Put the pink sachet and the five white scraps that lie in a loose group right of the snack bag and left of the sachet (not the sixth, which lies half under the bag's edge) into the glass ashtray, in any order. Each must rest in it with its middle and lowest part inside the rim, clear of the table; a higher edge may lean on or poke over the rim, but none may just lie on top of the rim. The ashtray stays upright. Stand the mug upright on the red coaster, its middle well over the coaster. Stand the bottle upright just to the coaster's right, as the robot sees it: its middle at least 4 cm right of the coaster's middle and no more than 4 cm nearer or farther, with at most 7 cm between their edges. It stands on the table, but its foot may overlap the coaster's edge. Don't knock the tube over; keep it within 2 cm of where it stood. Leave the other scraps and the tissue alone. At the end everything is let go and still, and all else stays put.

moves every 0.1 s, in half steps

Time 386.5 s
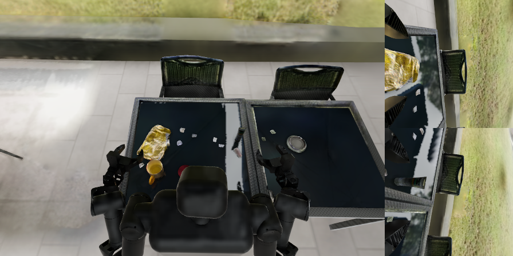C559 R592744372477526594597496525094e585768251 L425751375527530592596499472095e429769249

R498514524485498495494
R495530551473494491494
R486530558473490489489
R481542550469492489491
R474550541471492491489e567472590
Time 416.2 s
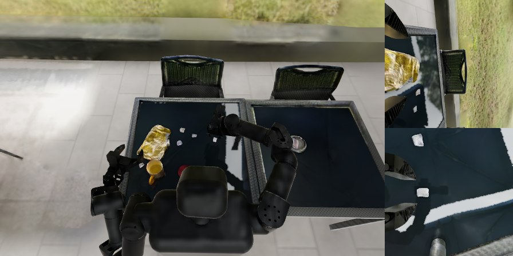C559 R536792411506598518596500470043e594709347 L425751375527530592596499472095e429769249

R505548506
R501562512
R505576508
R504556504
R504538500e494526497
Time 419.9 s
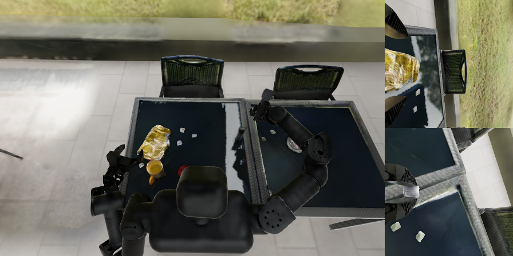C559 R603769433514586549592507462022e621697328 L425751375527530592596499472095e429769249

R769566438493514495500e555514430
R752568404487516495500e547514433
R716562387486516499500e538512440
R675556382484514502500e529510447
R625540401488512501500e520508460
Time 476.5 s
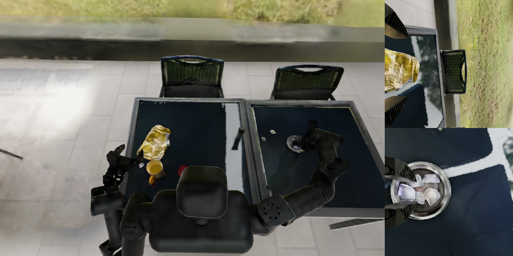C559 R665803400512594532594500465036e630709315 L425751375527530592596499472095e429769249

hold
R502502502
R502508502
R500508502
R500506500
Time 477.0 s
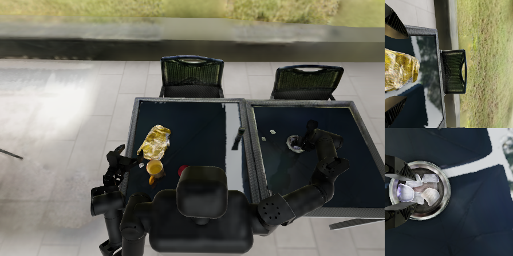C559 R665803400512594532593500464039e629709316 L425751375527530592596499472095e429769249

R500502498500500500485
R500502498500500500485
R500502500500500500488
R502502498500500498494
R502502498500500498494
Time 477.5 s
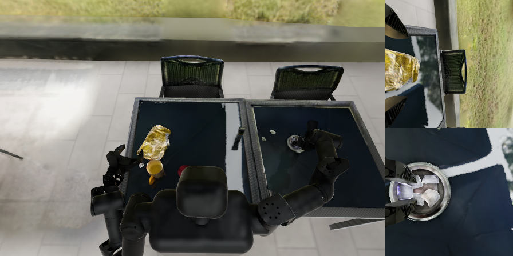C559 R665803400512594533593500464030e629709316 L425751375527530592596499472095e429769249

R500502498498498500494
R500502498498500500505
hold
hold
hold
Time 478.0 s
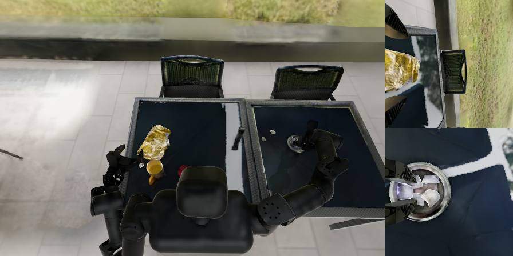C559 R665803400512594532593500464030e629709316 L425751375527530592596499472095e429769249

R500494500
R500484502
R503474510
R504464518
R502474516
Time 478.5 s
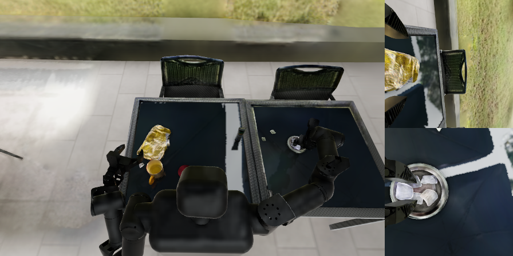C559 R666800400512594531594499465030e629708317 L425751375527530592596499472095e429769249

R501486512
R501494508
R501494508
R499494506
R499494506
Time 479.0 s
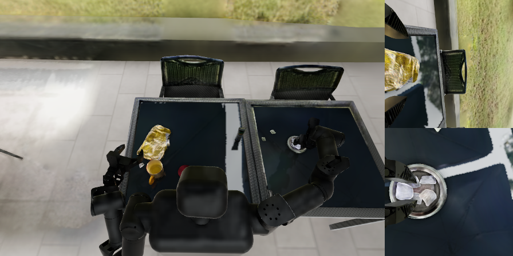C559 R666799401512594531594499465030e629708317 L425751375527530592596499472095e429769249

R499494506
R500496504
hold
hold
R500508500
R500516500
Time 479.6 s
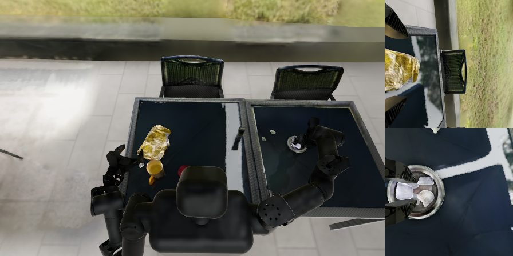C559 R666799402513594532593500464030e628708317 L425751375527530592596499472095e429769249

R500524498
R498526498
R500518496498498500514
R501510494498498500510
R502504496500500500507
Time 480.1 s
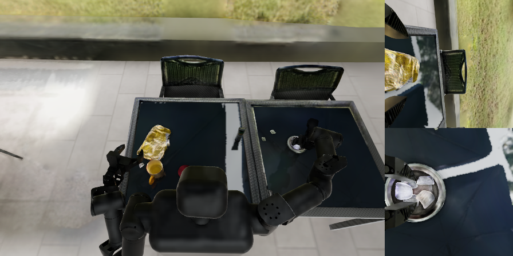C559 R666802402512594532594500465039e628709318 L425751375527530592596499472095e429769249

R500504496
R500504496
R500504496
hold
R500474498500500500515
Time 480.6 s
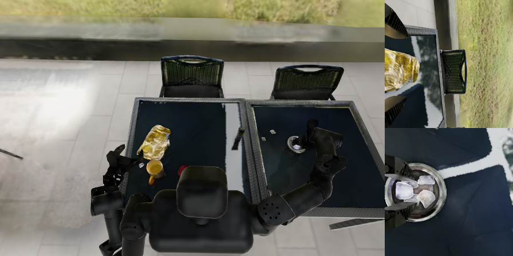C559 R666802401512594532594500465041e628709318 L425751375527530592596499472095e429769249

R500442500500500500515
R501424506502500500540
R499424508502500500540
R501454506502500500534
R501482506502500500518
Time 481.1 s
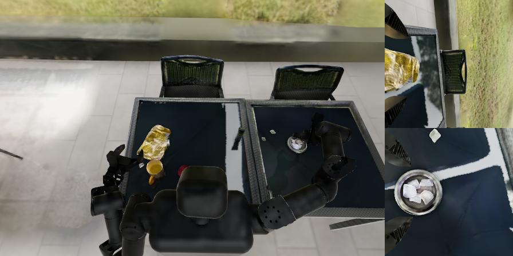C559 R666789402512594532594500465089e630703316 L425751375527530592596499472095e429769249

R500498500500500500508
hold
hold
hold
R500498502502498500500e502500498
R497500510506492499500e505500491
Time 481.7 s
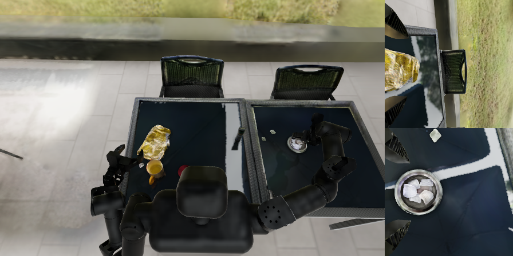C559 R666789402512594533594500466095e630703315 L425751375527530592596499472095e429769249

R488502523510486497500e507502485
R475502531514476497500e510504479
R457504537518466498500e515504470
R437502537522458500500e516504464
R409502529522448502500e518504460
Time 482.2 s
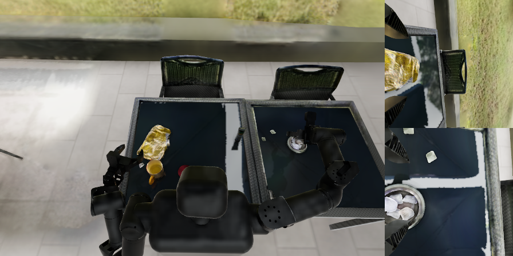C559 R655787412501586551600502495095e633704308 L425751375527530592596499472095e429769249

R379502516521440504500e518504458
R347498500521430508500e516504456
R318492474519422512500e515504452
R299490438518418514500e515502448
R285484403516414516500e513500448
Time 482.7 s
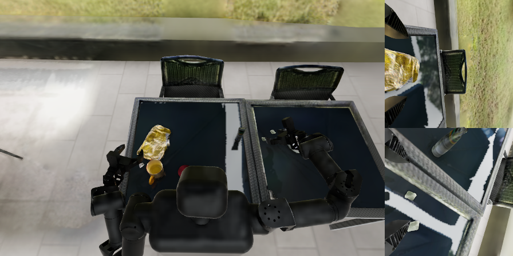C559 R611784406456573552579505561095e637705296 L425751375527530592596499472095e429769249

R285480367512410517500e511500449
R299472340510410517500e509500451
R321470321508414515500e507498453
R350466314507420513500e505498455
R379464317507426513500e504498459
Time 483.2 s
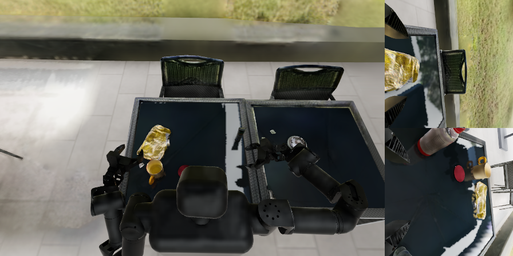C559 R565776363422562507511503599095e639704284 L425751375527530592596499472095e429769249

R408470332505436512500e503500466
R436474362505448508500e501500472
R459478398503462506500e500500480
R478486440502476504500e501500490
R492496477500490502500e500500496
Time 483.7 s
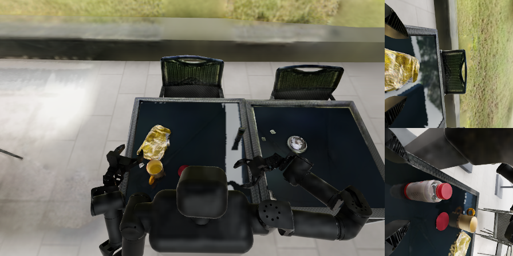C559 R553771336421558480476500597095e640704278 L425751375527530592596499472095e429769249

R497498492
hold
hold
hold
R477518492
R453538489
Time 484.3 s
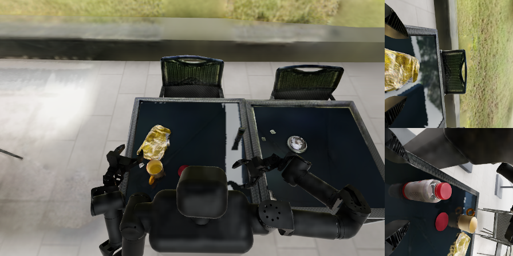C559 R550773336421557480476500597095e640705280 L425751375527530592596499472095e429769249

R442546482
R466528485
R468524485
R457534488
R454534481
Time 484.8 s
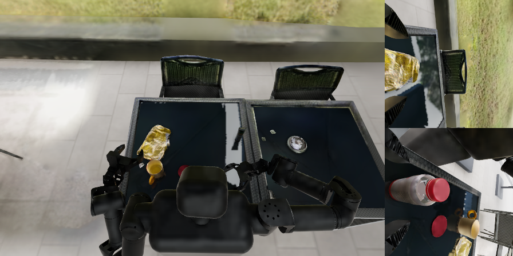C559 R539782334421557480475500597095e639707289 L425751375527530592596499472095e429769249

R462530482
R464528486
R464526486
R479516488
R493504491500500500460
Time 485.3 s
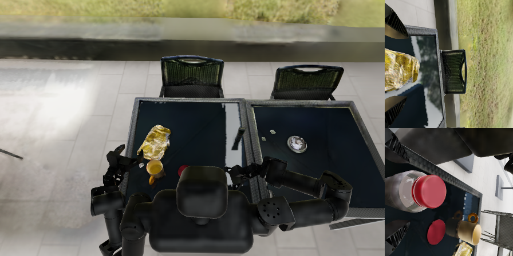C559 R531787331421557480475500597093e637709296 L425751375527530592596499472095e429769249

R500502496500500500460
R500502498500500500460
R502502498500500500475
R502502498500500500491
R500502498500500500491
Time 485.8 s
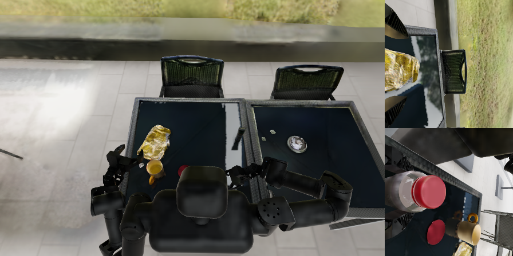C559 R531787331420557480475500597059e637709295 L425751375527530592596499472095e429769249

R500502498500500500491
R502492500
R502484500
R500460502
R496436504
R494454505
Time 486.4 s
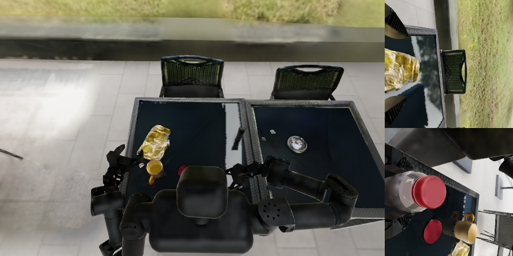C559 R532781330421557479475501597059e638708292 L425751375527530592596499472095e429769249

R496482504
R498496502
R498496502
R498496502
R498496502
R498496502
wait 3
R486498522500516500490
R472500543500532500490
R466500546500534500490
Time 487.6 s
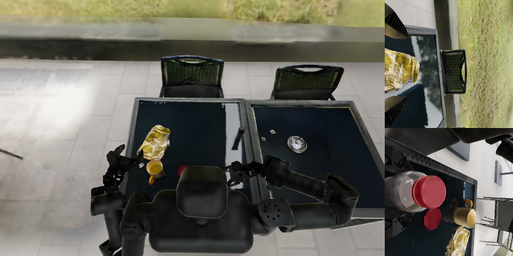C559 R528779337418557493491500600059e638707292 L425751375527530592596499472095e429769249

R466500544500534500490
R466500542500534500490
R466500542500534500490
R466500542498534500490
R466502540498534500490
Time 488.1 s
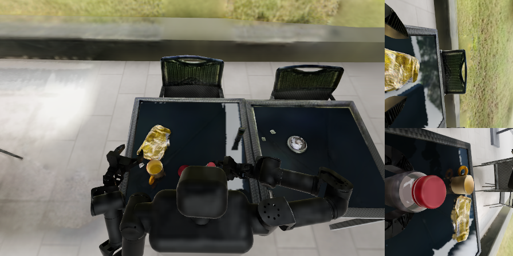C559 R519778351421557521526500597059e636709300 L425751375527530592596499472095e429769249

R464504542500534498490
R462504544500534500490
R469524535500528500490
R478546524498522500490
R491550511498512500490
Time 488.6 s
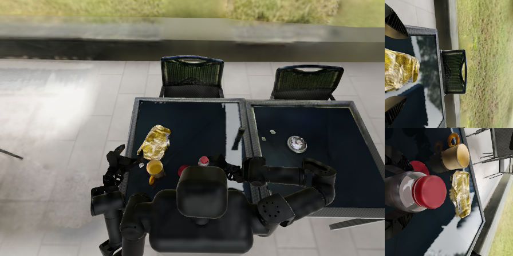C559 R512783361429556542550499587059e631713312 L425751375527530592596499472095e429769249

R498544498
R504526498
R502512496
R500504498498500498524
R500504498498500498524
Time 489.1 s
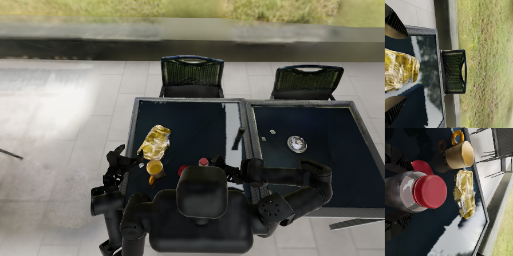C559 R512787360429557541551500586068e630716313 L425751375527530592596499472095e429769249

R500504500500500500519
R502502500500500500509
R502504500
hold
hold
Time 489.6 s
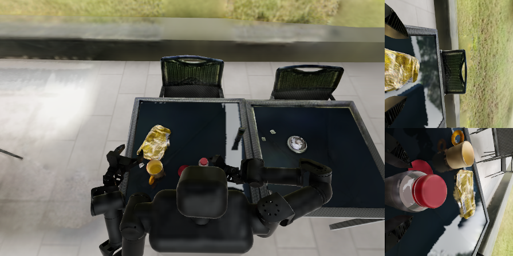C559 R512787360429557542551500586083e630715312 L425751375527530592596499472095e429769249

hold
R521476486500500500511
R542452474500500500511
R549440473502500500509
R549438471502500500505
